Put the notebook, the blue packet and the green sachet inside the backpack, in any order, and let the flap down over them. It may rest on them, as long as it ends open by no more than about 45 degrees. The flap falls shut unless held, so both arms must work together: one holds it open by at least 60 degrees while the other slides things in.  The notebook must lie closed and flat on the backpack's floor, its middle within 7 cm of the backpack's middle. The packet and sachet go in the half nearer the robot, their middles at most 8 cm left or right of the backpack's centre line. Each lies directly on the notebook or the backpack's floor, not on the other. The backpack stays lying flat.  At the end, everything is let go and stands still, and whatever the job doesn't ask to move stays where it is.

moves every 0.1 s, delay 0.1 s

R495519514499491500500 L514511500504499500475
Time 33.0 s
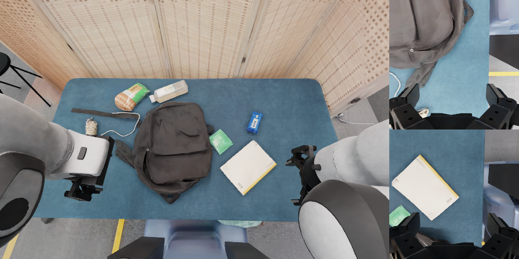C566 R562619265499600499496499400085e558533148 L437619270499600499495499400085e433533152

R491537527499482499500 L528521499507499500475
R486555540497474499500 L541532497510498499475
R484570546495471498500 L550540492511497499491
R484576548494469497500 L553541489512497498500
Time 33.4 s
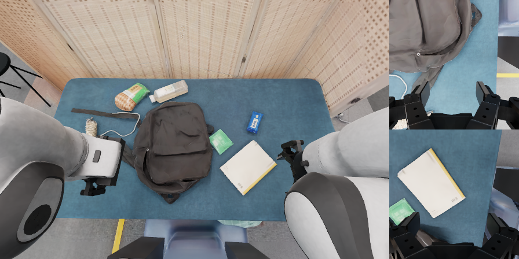C566 R559628273499600501515501401085e559530159 L445625272499600507495507400060e433533152

R486576550493469497500 L551540488513497498500
R486572552494469497500 L549538488513496498500
R487569554494469497500 L548537488513496497500
R489567550495472497500 L547536488513496497500
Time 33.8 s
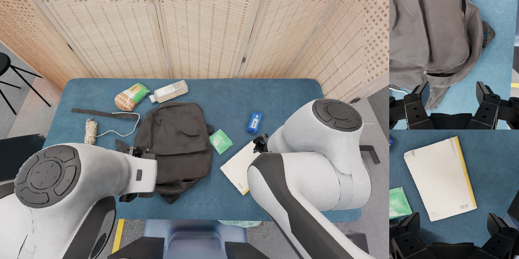C566 R553648285502600497544497410085e559526184 L460636272499598520497520402060e434533152

R491566544496475498500 L547538489512496497500
R494563531497482498500 L534529491508497498500
R497560520498489498500 L521521493503498498500
R500542511498494498500 L510513495
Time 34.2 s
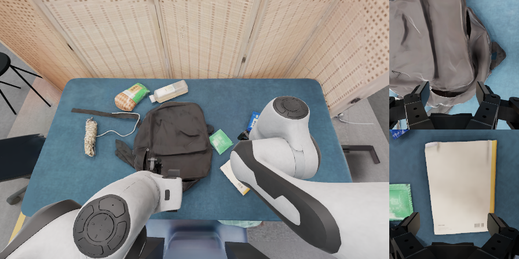C566 R551666295504600495560494420085e557529205 L470644270499595532498532405060e435533152

R500525506499496499500 L505507497499498498500
R501510505499497499500 L504506496499498498500
R501502505500497499500 L504505496499498498500
R501501504 L504505496
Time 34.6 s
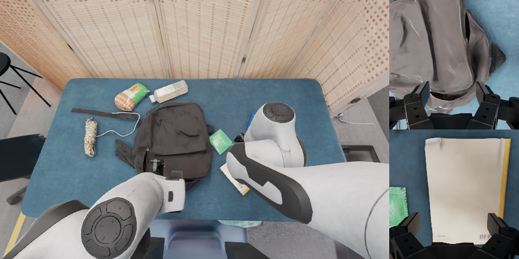C566 R550672296504600494561493421085e557531213 L471644270499595532499532405060e435532154

R501502503 L504505496
R501503501 L503504497
R501503500 L502503498
R501503500
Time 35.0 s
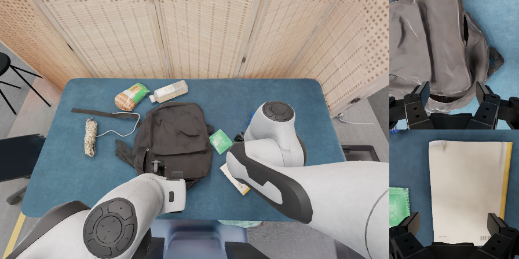C566 R551672297505600495563493423085e557531213 L472646269500595531501531405060e435532154

R501503500
R501503501
R500502501
hold
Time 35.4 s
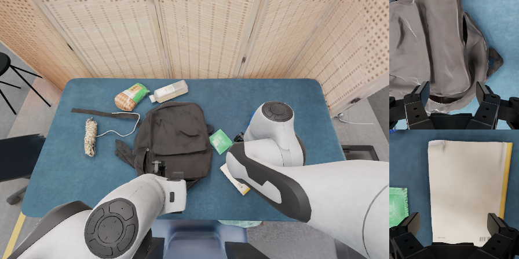C566 R551673296505600494563492423085e557532214 L472646269500595531500531405060e435532155

hold
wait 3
R500514499
R501529499
R501529500
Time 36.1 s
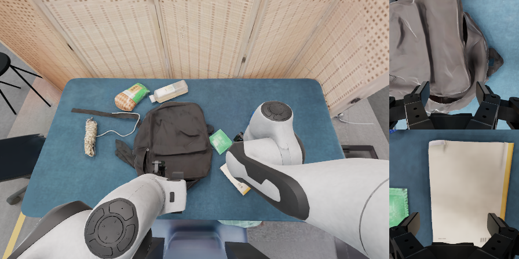C566 R551674297505600494563492423085e556532215 L472646269500595531500531405060e435532155

R501537500
R501539501
R500535502
R500532503
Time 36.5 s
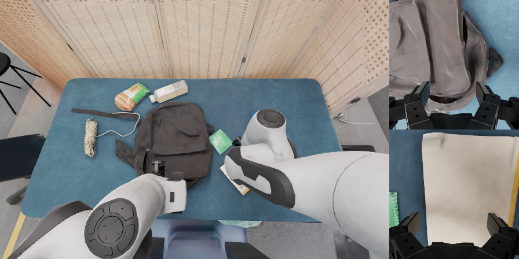C566 R551685296505600493564491424085e556536223 L472646269500595531500531405060e435532155

R499525504
R499520504
R503513498
R507507492
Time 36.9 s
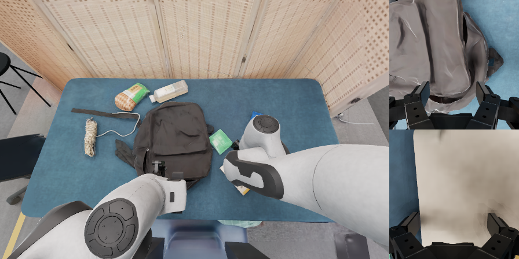C566 R551692296505600493564491424085e555539228 L472646269500595531500531405060e435532155

R511504484
R516501476
R522501465
R528499454
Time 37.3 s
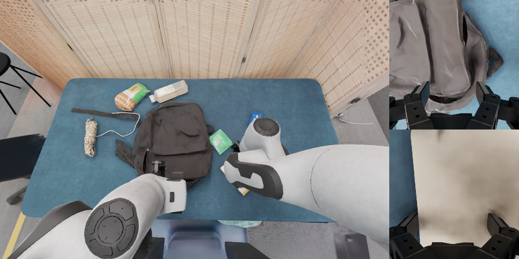C566 R553692295505600495564493424085e556539228 L472646269500595531500531405060e435532155

R533499443
R535499436
R529500443
R527501442
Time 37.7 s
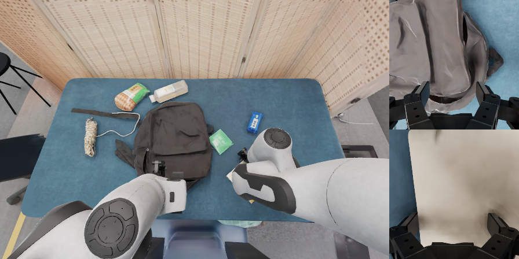C566 R560692285506600495563493423085e558537224 L472646269500595531500531405060e435532155

R527503439e513488477
R527502438
R528500433
R527498433497501501500
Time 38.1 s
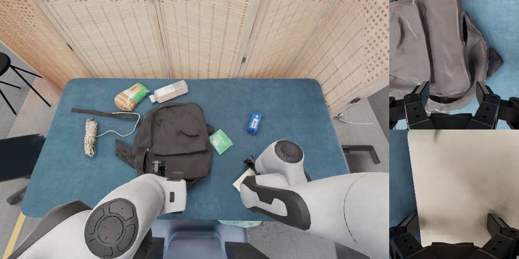C566 R566692277506600496564493423085e560535220 L472646269500595531500531405060e435532155

R521500442
R521501442
R520502445
R518504447
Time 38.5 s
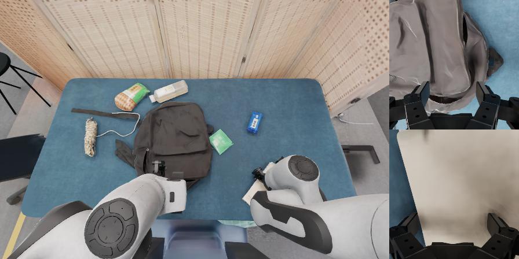C566 R573692266506600495564492423085e563532216 L472646269500595531500531405060e435532155

R517505449
R514507452
R511504456498502502500
R509503459498502502500
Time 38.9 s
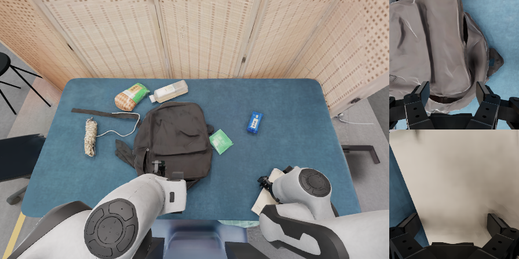C566 R577693260507600496564493424085e564532214 L472645269500595531500531405060e435532154

R507503461498502502500e509496488
R508503459498502502500
R504500462498503502500
R502497467498503502500
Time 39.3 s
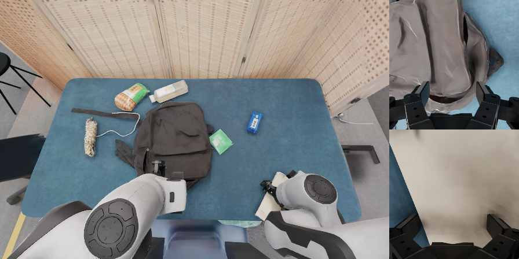C566 R580693256507600496565492425085e566531213 L472645269500595531500531405060e435532154

R501496470499503502500
R500496471499503502500
R499497474499504502500
R497498476499504502500
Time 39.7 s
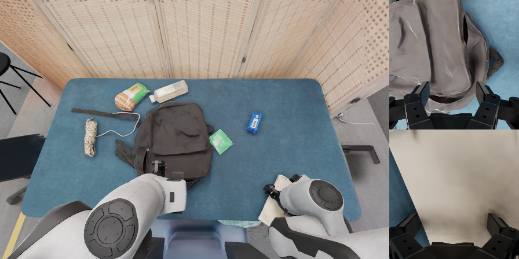C566 R582692253507600496566492425085e567531210 L472645269500595531500531405060e435532154

R496499478498504502500
R495501480498503502500
R500500500500500500500
hold
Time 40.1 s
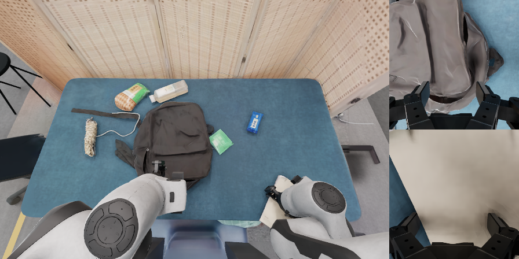C566 R582692252507600496565492425085e567530210 L472645269500595531500531405060e435532154

hold
hold
hold
R500501498
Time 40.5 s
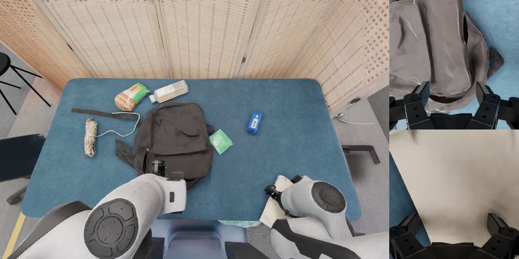C566 R582692252507600496566493425085e567530210 L472645269500595531501531405060e435532154

R500501498
R499501498
R499501498
R499501499
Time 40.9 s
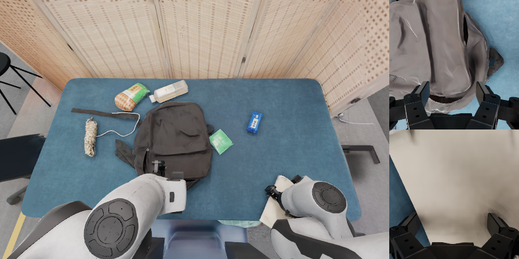C566 R582692252507600496566493425085e567530210 L472645269500595531501531405060e435532154

R499500499
R499500499
hold
hold
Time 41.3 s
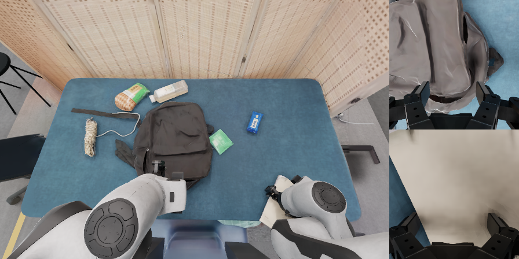C566 R582692252507600496565492425085e567530209 L472646269500595531501531405060e435532154

R498496500500500500471
R496492501500500500471
R496479502500500500471
R497468499499501500486
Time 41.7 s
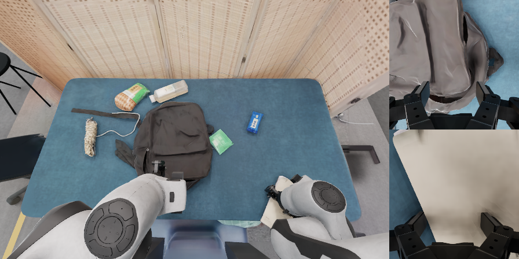C566 R581691253507600497566493425056e567529206 L472646269500595531501531405060e435532154

R510458495508497512500
R519448497520493524500
R531454489530488535500e557504370 L511506501504496500500
R536462478537485543500e576521353 L523512502509492500500
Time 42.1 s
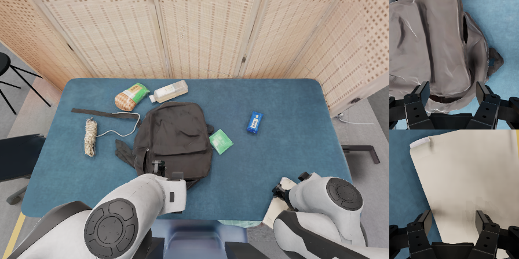C566 R589683254501600499567498426056e570527193 L472646269500595531500531405060e437532154

R528473456543483550500e580539337 L533517502513489500500
R518484440548481557500e577556332 L540523502514487499500
R508493430552480561500e574570339 L542526503513487499500
R502499426555480563500e572583350 L544527504513487498500
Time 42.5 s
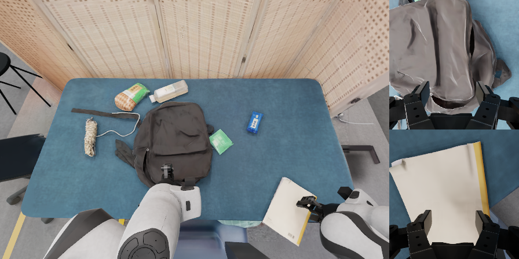C566 R603678242476596513570527434056e581530170 L480649270493589546510546412060e447534153

R496510438553483557500e573591372 L546526505512487497500
R493521449550486551500e573596394 L550524506512488496500
R488538466542490540500e575597419 L554521506512488496500
R483553481533492530500e576595441 L554518507513488496500
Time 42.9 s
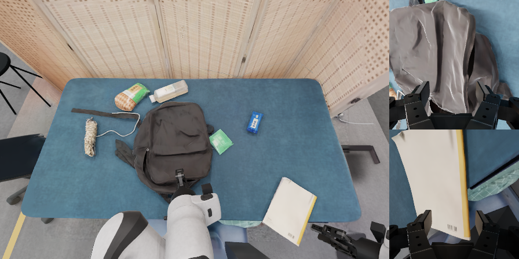C566 R607679227443574534559566454056e594543147 L490658270485582555521557420060e465540153

R479548494523494521500e563579460 L553514508516488497500
R477535508516495515500e547560476 L552511509518488498500
R480516518511495510500 L551509509519488499500
R485503518507495506500 L552509509520488499500
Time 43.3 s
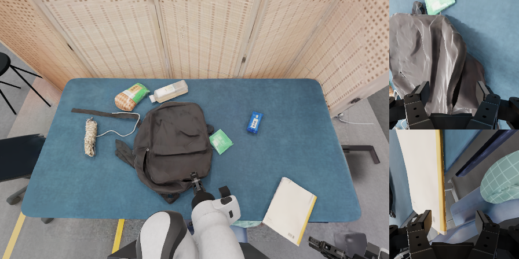C566 R605691221432559544548581466056e605557136 L500665270480577561529564429060e478548151

R489500512505495503500 L543503508516491498500
R489500508504496503500 L533498507511495497500
R488500507504497503500 L525493506507498496500
R489500507504497503500 L521492503503499495500
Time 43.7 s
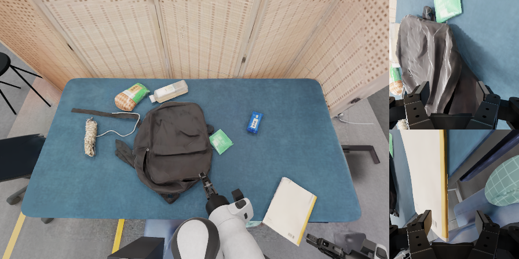C566 R604691223430557543547582469056e608561136 L507668272471566569532575442060e487562144

R492501507503499502500 L520494500501499494500
R495502506503500502500 L521495499501500493500
R498501504 L519495498500500494500
R500501503 L514496498500500496500
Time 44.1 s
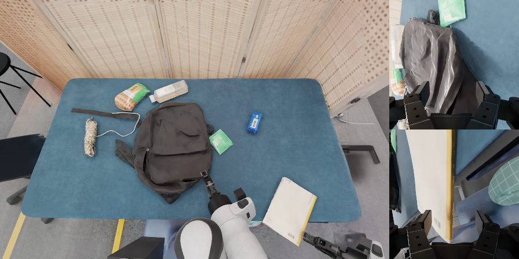C566 R602691225428555542547584472056e609562136 L509667273472566570534575443060e488563143

R503500502 L507498498
R503499501 L502499498
R503499500 L498501498
L498501497
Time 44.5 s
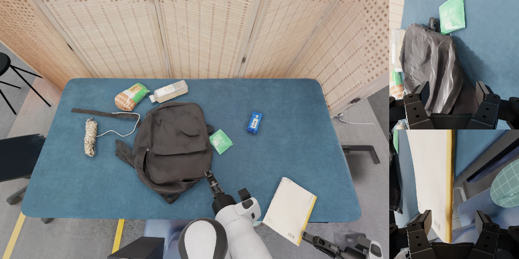C566 R602692225428554544546584473056e610563135 L512666273474566570536574443060e488563143

L498501497
L498501497
L498501497
L498501498
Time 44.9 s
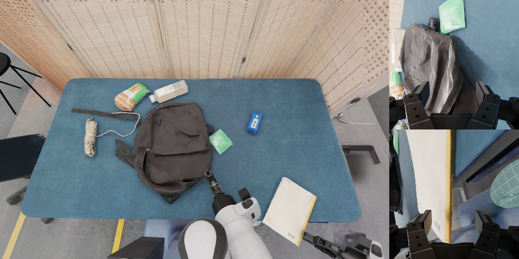C566 R602692225428554544546584472056e610563135 L512666273474566570536574443060e488563143

L498501498
L498500499
L498500499
hold
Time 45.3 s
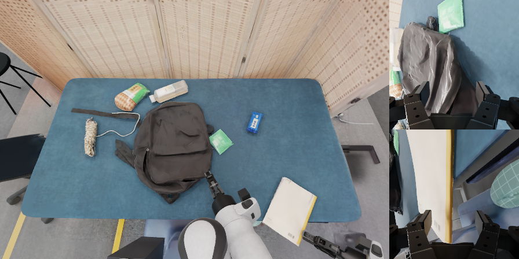C566 R602691225428553544546585472056e610563135 L512666273474567570537573443060e487562143

hold
hold
hold
hold
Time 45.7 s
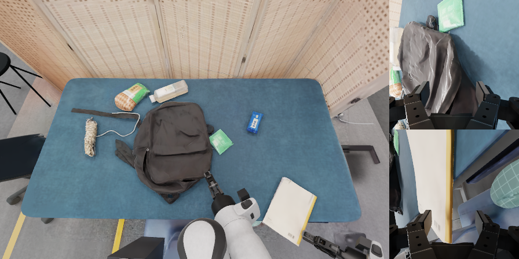C566 R602691225428553544546585472056e610563135 L512666272474567570536573443060e487562143

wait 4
R493500503 L496508511
R487500506 L493516522
R482501510 L490521529
R479502512 L489525534
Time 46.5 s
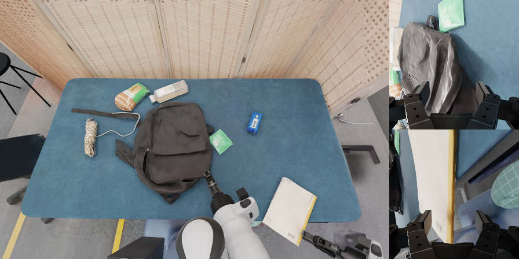C566 R601691226428553544546585473056e610563135 L511667274475567570537573443060e488562145

R478502513 L490521534
R478502514 L494517532
R479503515 L499504529499503501500
R479503515 L503494527498504500500
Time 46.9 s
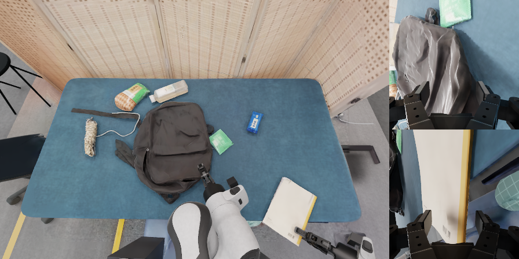C566 R594691229428553545546585474056e610563135 L505672282475568568539572442060e495563154

R485503512 L505484528496506498500
R491503509497500500500 L506477528493507496500
R496500507 L503471532488509493500
R499497505498501501500 L500468534484511491500
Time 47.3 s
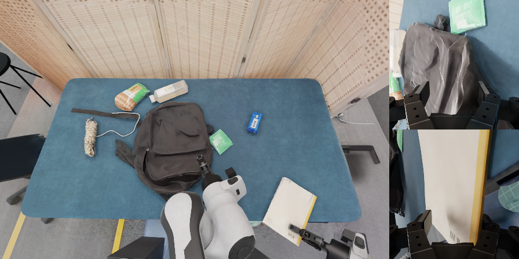C566 R591691231428553545547585474056e610563136 L505666290479570569536571439060e494557162

R499489505499501503500e495501495 L491468535481512488500
R499483503500501505500e490499491 L484468535479512487500
R498478502500501506500 L475473532479512486500
R498477501501501506500 L470478529480513485500
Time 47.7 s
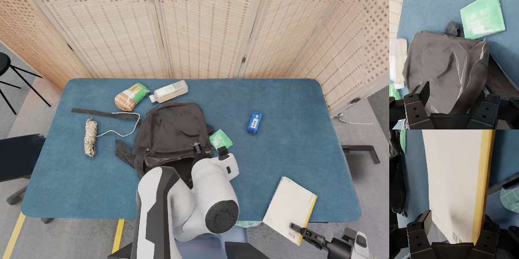C566 R591687232427551545545586475056e609562135 L499655301491580559535558426060e479541180

R499484500500501504500 L464486522481513485500
R498490500499500503500 L459493516481513486500
R497495500 L456502506482513487500
R496497500498500502500 L455508498482513487500e446491520
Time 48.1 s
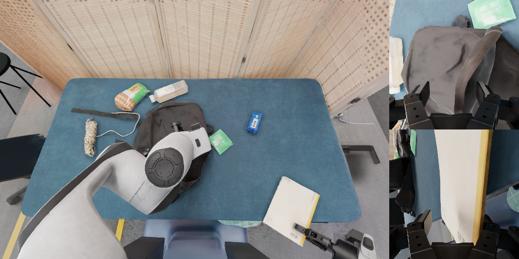C566 R591684232426549547543587476056e606562133 L484651308506589546534541415060e455529196

R497498500 L453509492484512489500e470495505
R497498500 L448504490487512490500e484497493
R498499499 L448498488491510491500
L451493488494509492500
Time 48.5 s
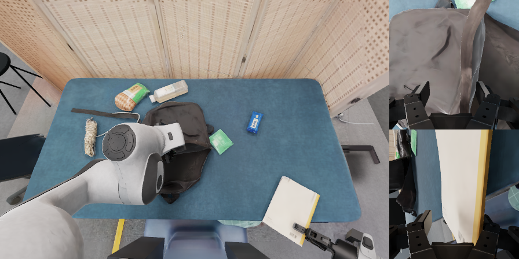C566 R591683232426548546542587475056e606562133 L472657303518594529528523407060e444527200

L464489486498506494500
L477486483502503497500
L491484487503501500500
L498483492504501501500
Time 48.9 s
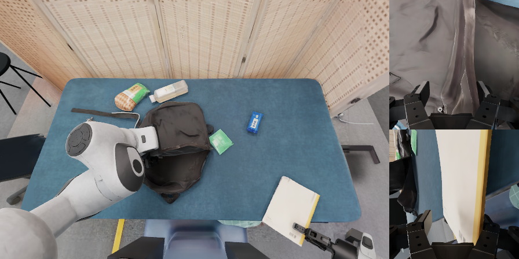C566 R590683232425548546541588475056e606562133 L462659297525594523525516405060e443526198

L500482499504501501500
L499482504504500500500
L498484506504500500500
L498485506504500500500
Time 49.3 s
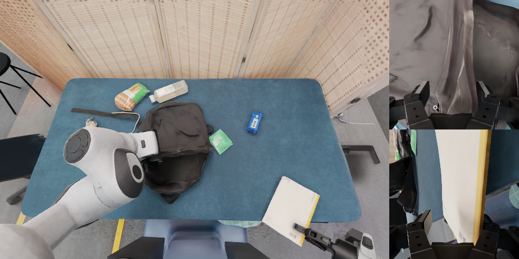C566 R590683232426548546541587475056e606562133 L462658295524594523524517405060e444526195

L498486506503500500500
L499490504
L500494502
L500498501
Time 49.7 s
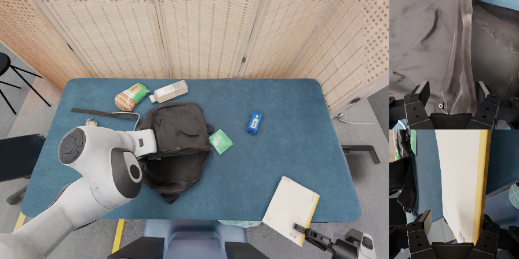C566 R590683232426548546541587475056e606561133 L462654297524593526524520405060e445526192

hold
L500503500
L500503500
L500503500
L499503500
L499503500
L500503501
L500502501
L500502502
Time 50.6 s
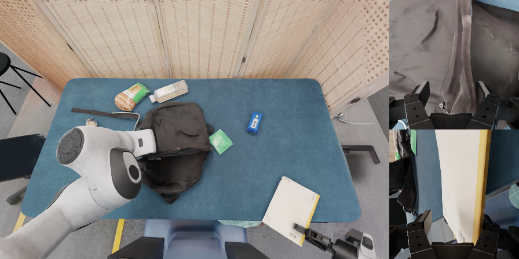C566 R590683232426548546541587475056e606561133 L462654297524594526524520405060e445526191

L500502502
L500502502
L500502502
L500501502
L500500503
L500499503
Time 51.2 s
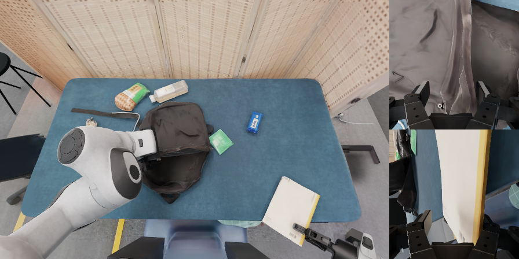C566 R590683232426549546541587475056e606561133 L462655296524594525524519405060e445526191

L500499503
L500499503
L500499502
L500499502
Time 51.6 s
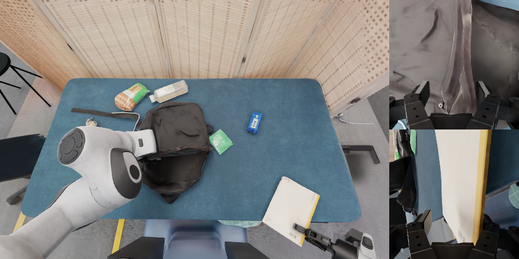C566 R590683232426549546542587475056e606561133 L462655297524594526525520405060e445526192

hold
hold
hold
hold
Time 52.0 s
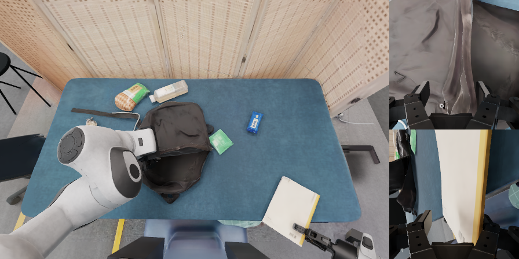C566 R590683232426549546542587475056e606561133 L462655297524593526525520405060e445526192

hold
R498496502503500504460 L500500499500500500460
R497493503505500508460 L500500500500500500460
R497491504506500509460 L500500500500500500460
R500491507508501510460 L500500500500500500460
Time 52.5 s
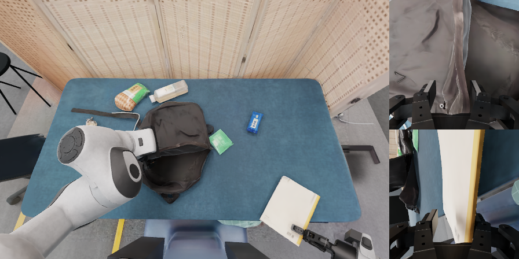C566 R588682231423546544539589476027e606562132 L462655297524593526525520405028e445526192

R503492510507503508473 L500500499500500500472
R504492512507503506485 L500500499500500500481
R506492512506504504492 L501500499500500500488
R507491511504504502493 L501500499500500500489
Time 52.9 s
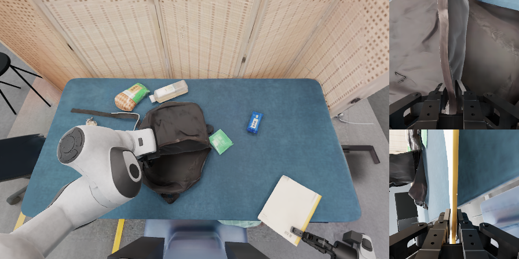C566 R587680230420540545534592479007e605563131 L462655297524593526525520405011e444526192

R499468518504503502493 L500491507494500500489
R490445526503503501493 L499481515487500499490
R469438538502501502494 L498473523481500499490
R449444542498499501494e477484496 L496468530479500499490
